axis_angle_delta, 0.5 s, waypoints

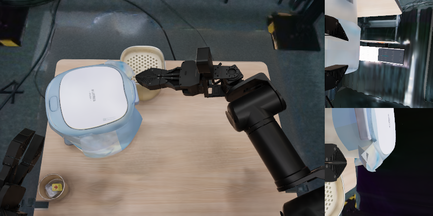R 540 6 182, 16 94 -31, 99 -17 1, 0. L 370 276 184, 94 -34 7, -4 9 100, 47. Camera 145 1 855, 41 -7 -91, -3 -100 7

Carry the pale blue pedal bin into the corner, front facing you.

right position: -9.8 -2.9 -0.7; rotation: 0.28 -0.05 -0.96 19.4
left position: 10.4 2.3 0.2; rotation: 0.02 0.07 -1.00 19.0; gripper: 4.6
